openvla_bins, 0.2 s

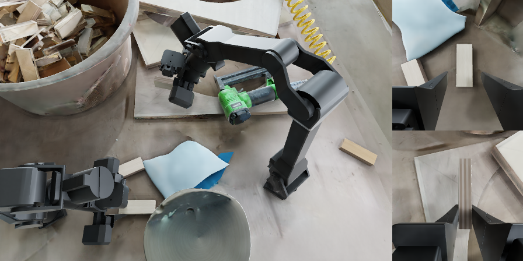R -53 -136 756, -43 24 87, 21 -91 36, 14. L -181 180 624, 43 35 83, 1 92 -39, 51. Camera 715, 2 -39 -92

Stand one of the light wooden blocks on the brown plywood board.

128 128 129 123 129 130 0 127 129 128 127 127 130 153
